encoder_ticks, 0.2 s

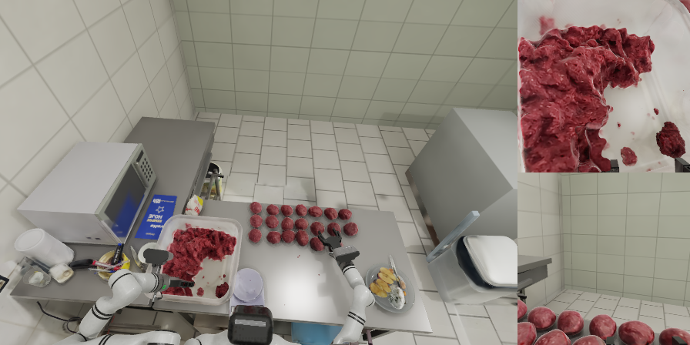R joints 11 116 -53 -86 -112 -53 118, 524 -326 137, 93 25 -28, 26 -96 3, 66. L joints 2 -54 60 129 79 94 -212, 241 287 177, 30 -23 -92, -21 -96 17, 66. Camera -41 -12 1200, 65 3 -76, 7 -100 2
2178,3372,1446,1074,777,1446,3391,66,2074,1429,2729,3516,2946,3121,-361,66

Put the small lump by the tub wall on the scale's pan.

2178,3372,1446,1074,777,1446,3391,66,1931,1462,2879,3493,2963,3111,-465,66
